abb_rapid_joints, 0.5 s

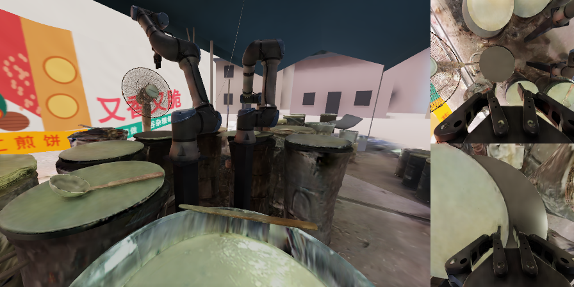R joints -144 -94 -134 -42 90 -11, 127 -645 66, 0 0 -100, -69 -72 0, 32. L joints -94 -118 -23 -130 90 95, 588 71 555, 0 1 -100, -98 17 0, 52. Camera -667 684 288, 70 -68 -23, -69 -72 0
T_ROB_R: MoveAbsJ [-143.6,-93.8,-133.6,-42.4,90.0,-10.6], vmax, fine, tool0;
T_ROB_R: g_MoveTo 31.9;
T_ROB_L: MoveAbsJ [-94.5,-117.7,-22.8,-129.5,90.1,94.6], vmax, fine, tool0;
T_ROB_L: g_MoveTo 51.8;

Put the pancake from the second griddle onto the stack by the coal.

T_ROB_R: MoveAbsJ [-143.9,-94.2,-133.8,-41.6,90.0,-10.8], vmax, fine, tool0;
T_ROB_R: g_MoveTo 32.0;
T_ROB_L: g_MoveTo 52.2;
